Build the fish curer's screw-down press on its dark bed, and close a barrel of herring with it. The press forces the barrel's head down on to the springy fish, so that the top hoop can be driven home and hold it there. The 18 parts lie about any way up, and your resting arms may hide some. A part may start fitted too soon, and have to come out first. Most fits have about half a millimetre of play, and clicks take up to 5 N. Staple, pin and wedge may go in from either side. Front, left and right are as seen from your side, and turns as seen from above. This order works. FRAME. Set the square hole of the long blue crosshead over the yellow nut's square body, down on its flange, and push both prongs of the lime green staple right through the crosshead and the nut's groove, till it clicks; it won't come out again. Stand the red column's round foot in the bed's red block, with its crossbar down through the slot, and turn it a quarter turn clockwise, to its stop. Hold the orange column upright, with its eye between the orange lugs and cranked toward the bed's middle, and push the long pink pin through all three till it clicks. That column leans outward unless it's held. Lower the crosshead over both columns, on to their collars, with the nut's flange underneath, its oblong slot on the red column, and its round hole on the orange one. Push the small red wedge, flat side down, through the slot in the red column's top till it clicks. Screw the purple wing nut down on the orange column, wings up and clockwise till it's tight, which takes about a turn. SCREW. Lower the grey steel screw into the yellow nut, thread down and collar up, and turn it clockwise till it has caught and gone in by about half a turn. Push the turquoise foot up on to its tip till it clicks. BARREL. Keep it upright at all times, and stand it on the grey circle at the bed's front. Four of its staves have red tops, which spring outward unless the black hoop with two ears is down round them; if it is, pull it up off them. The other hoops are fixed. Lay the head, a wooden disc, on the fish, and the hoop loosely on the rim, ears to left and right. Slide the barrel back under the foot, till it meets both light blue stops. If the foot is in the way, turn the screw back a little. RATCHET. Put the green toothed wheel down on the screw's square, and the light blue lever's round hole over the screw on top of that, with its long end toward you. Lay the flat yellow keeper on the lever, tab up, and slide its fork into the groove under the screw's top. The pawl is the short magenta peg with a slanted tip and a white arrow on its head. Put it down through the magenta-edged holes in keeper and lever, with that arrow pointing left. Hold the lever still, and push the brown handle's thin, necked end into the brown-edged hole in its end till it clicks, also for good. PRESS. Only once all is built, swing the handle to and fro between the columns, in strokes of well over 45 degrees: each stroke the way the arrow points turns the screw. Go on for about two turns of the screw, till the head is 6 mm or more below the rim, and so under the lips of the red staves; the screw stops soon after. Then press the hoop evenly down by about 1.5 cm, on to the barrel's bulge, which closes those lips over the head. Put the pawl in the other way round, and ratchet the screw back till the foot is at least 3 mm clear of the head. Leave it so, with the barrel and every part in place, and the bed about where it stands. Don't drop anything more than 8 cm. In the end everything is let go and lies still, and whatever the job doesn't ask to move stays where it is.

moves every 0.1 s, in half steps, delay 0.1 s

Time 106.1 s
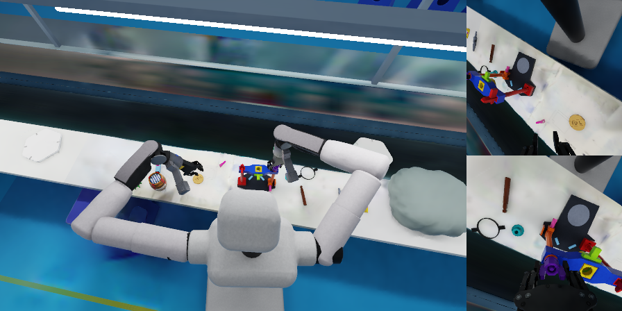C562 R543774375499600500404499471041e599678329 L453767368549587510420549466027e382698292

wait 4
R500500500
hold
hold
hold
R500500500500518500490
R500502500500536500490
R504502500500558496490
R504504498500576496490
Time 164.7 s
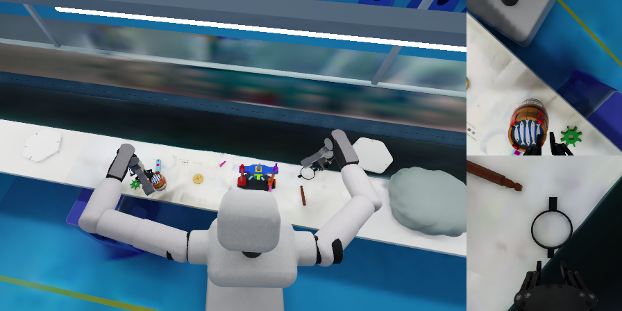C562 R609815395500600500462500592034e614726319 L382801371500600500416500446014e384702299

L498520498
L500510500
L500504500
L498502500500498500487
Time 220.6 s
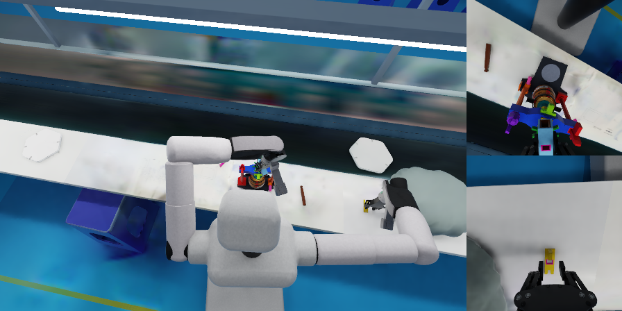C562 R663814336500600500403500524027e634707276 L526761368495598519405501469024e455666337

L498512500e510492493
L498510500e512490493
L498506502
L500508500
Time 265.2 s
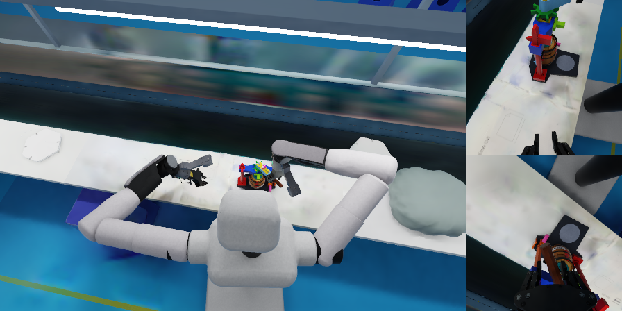C562 R543773361501600500410501456033e603675324 L458787365549586511520500402023e382706293

R502504504498498500500
R487502485500516500500
R460500462500534500500
R439500449500548500500
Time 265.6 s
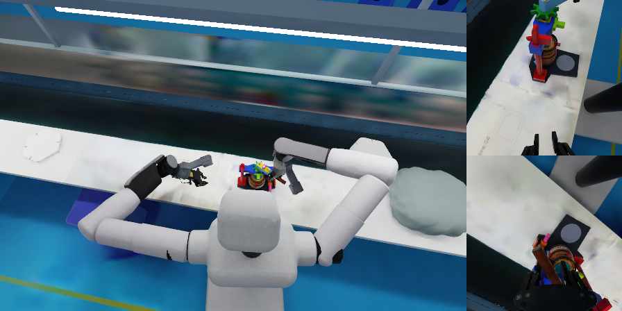C562 R539773358499600499406499467033e602676325 L458787365549586511520500402023e382706293

R412500456502560496500
R388502466502568496500
R376502500502570498500
R375502528500570498500
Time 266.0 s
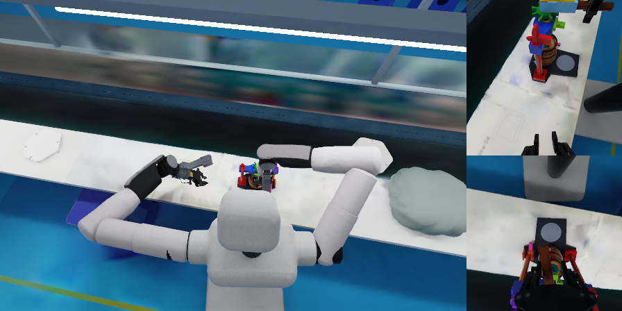C562 R519773352500600499401500516033e587672331 L458787365549586511520500402023e382706293

R399504553500564498500
R421504562502556500500
R453504552502540500500
R472502537500526500500
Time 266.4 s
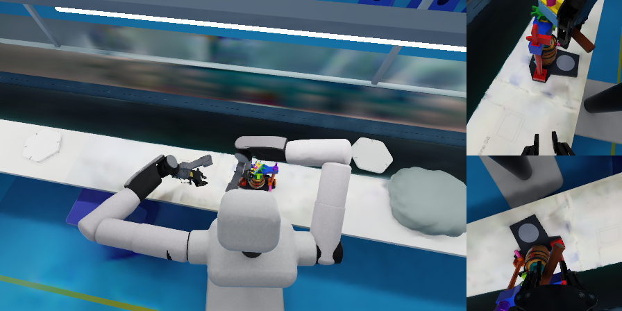C562 R503774362500600500414501551033e573673337 L458787365549586511520500402023e382706293

R494502508500504500500
R509500486500486500500
R538500456500464500500
R559498443502450500500
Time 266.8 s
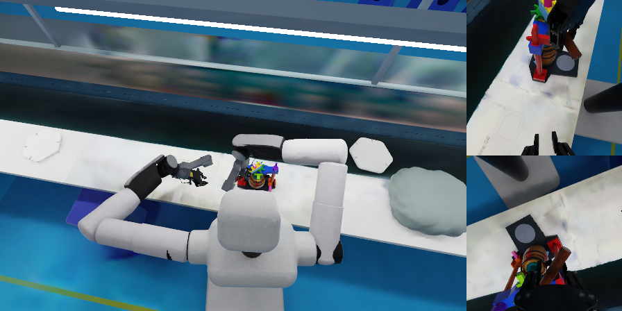C562 R503774362500600499413500549033e572674338 L458787365549586511520500402023e382706293

R593498443500438500500
R616498454500428500500
R632498487500428500500e610494448
R631498511498428500500
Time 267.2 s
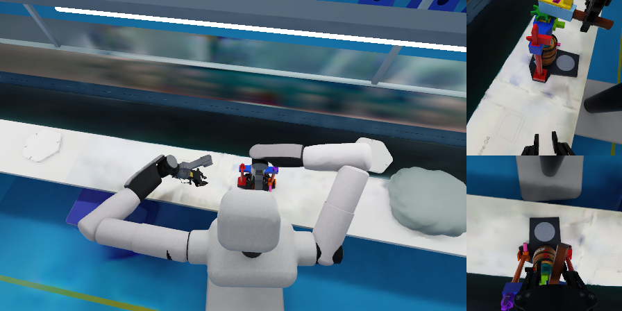C562 R522774353500600500400500502033e588671331 L458787365549586511520500402023e382706293

R608498539498438500500
R585500548498448502500
R552502543500464502500e542544492
R530502531500478502500e526536499
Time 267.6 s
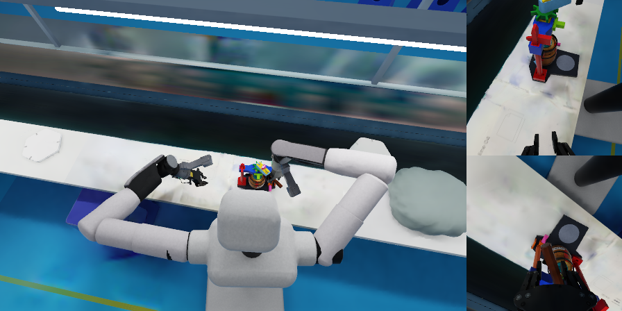C562 R542774360501600500409501458033e603675324 L458787365549586511520500402023e382706293

R500502504498498502500
R485502483498516500500
R462502462500536498500
R441500449502548498500
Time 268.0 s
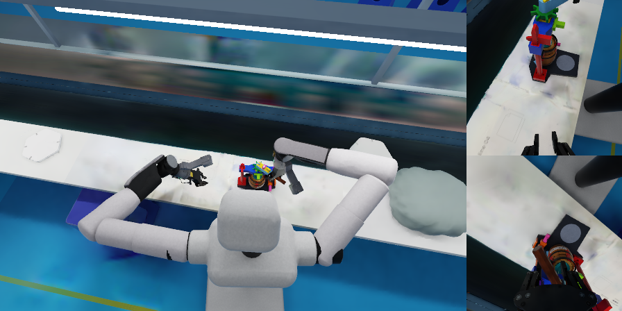C562 R541774360499600499407499462033e603677325 L458787365549586511520500402023e382706293

R412500454502560498500
R386500466500568498500
R376502500500570498500
R375504530502570498500
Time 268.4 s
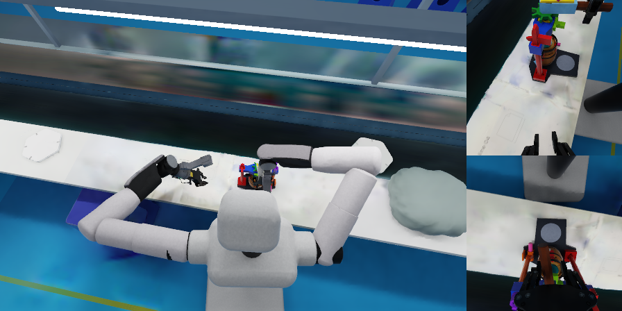C562 R522774352499600499400499510033e590671330 L458787365549586511520500402023e382706293

R399504553502564498500
R421504560500556498500
R453502552500540500500
R472502539502526500500
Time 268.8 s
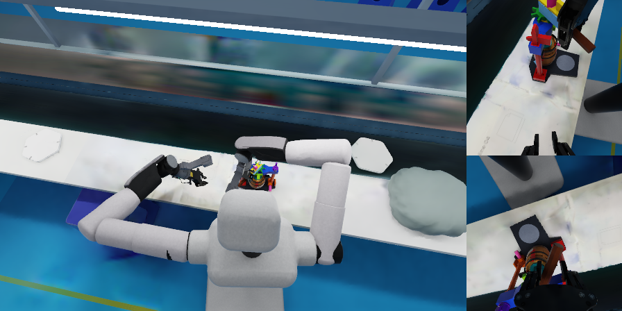C562 R504774361500600499414501551033e572674338 L458787365549586511520500402023e382706293

R489502521502512500500
R494502508
R498500504
R500500504
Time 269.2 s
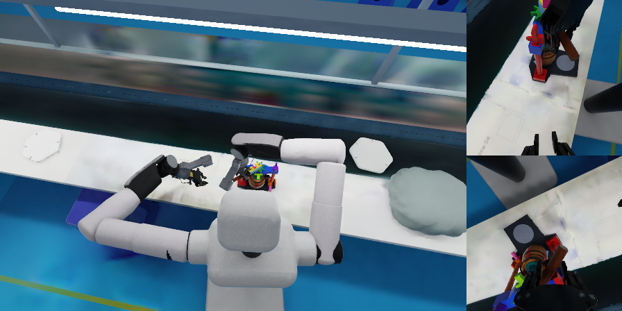C562 R501775365500600499418501558033e569675339 L458787365549586511520500402023e382706293

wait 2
R507500490500490500500
R517502477500480500500
R542500454500462500500
R561500441500450500500
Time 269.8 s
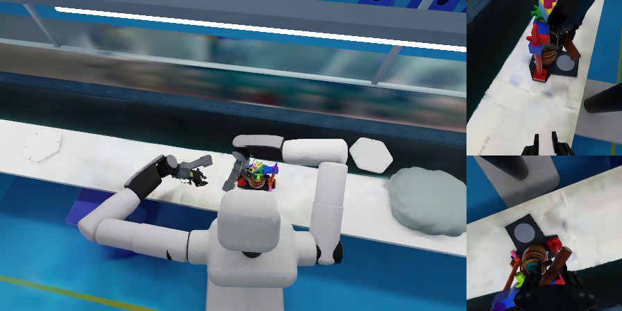C562 R504775361500600500410500544033e575674337 L458787365549586511520500402023e382706293

R593498443498438500500
R618498452498430498500
R631498485500428498500
R629498511498428500500
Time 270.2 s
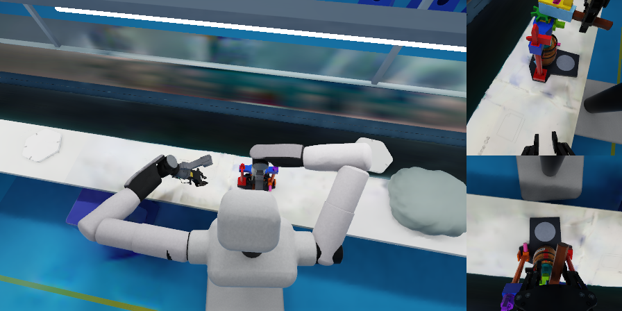C562 R525775353501600501400501494033e590672330 L458787365549586511520500402023e382706293

R606498535498438500500
R582498546498448500500
R550500541498464502500
R529502529498480502500e526536497
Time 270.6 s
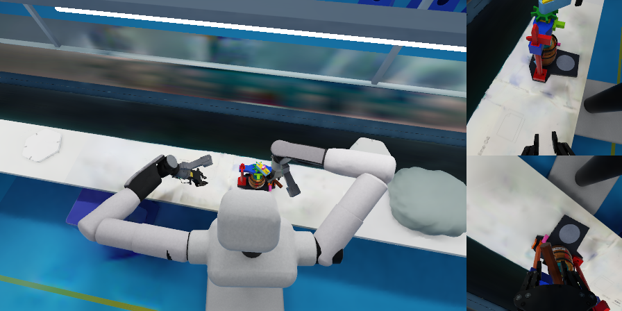C562 R542774360501600500409501458033e603676325 L458787365549586511520500402023e382706293

R500502498500502502500
R483502477500520500500
R452502452498538498500
R425500444500552498500
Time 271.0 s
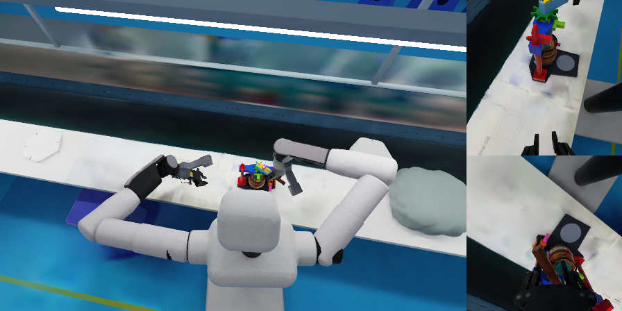C562 R540775359499600500406499465033e603677325 L458787365549586511520500402023e382706293

R406500455500554498500
R396500471500554498500
R415500490502542498500
R442502501500528498500
